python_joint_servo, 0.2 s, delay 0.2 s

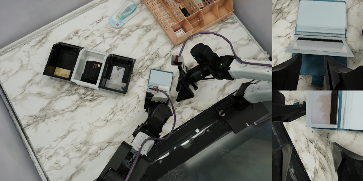R joints 24 73 24 -3 -46 6, 171 -92 61, 12 84 -53, 58 -49 -65, 71. L joints -66 93 26 39 -25 -13, 211 -7 36, 70 -56 -44, -63 -78 -1, 38. Camera 49 195 1062, 22 -14 -97, -53 -85 0
right.servo_j([0.418, 1.267, 0.424, -0.058, -0.806, 0.111])
right.gripper.move(0.071)
left.servo_j([-1.158, 1.631, 0.446, 0.676, -0.433, -0.221])
left.gripper.move(0.038)

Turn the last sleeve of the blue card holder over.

right.servo_j([0.422, 1.256, 0.418, -0.046, -0.815, 0.124])
right.gripper.move(0.072)
left.servo_j([-1.158, 1.629, 0.446, 0.676, -0.433, -0.221])
